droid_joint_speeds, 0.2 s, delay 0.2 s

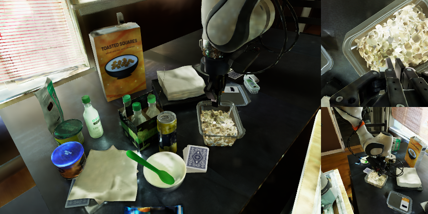R joints 4 10 -13 -149 4 152 -10, 403 -64 109, -11 2 -99, 2 100 2, 10. Camera 206 496 533, 49 -63 -60, -81 -58 -5

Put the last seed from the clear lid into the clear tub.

[-0.03, 0.22, 0.05, 0.04, 0.12, 0.18, -0.12, 1.00]
